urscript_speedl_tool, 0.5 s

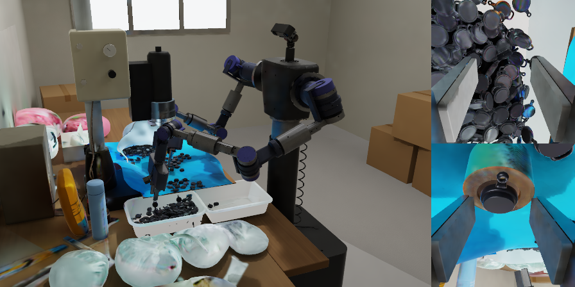R -264 793 1864, -11 80 -59, 99 0 -17, 36. L -267 790 1516, -20 96 17, -39 -24 89, 36. Camera 930, 0 34 94, 100 0 0

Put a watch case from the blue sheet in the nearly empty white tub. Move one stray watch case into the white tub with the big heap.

speedl(in_tool([-0.003, 0.004, -0.011, 0.00, 0.00, 0.00]), a=5) # right
rq_move(157) # right
speedl(in_tool([0.000, 0.000, 0.000, 0.00, 0.00, 0.00]), a=5) # left
rq_move(157) # left
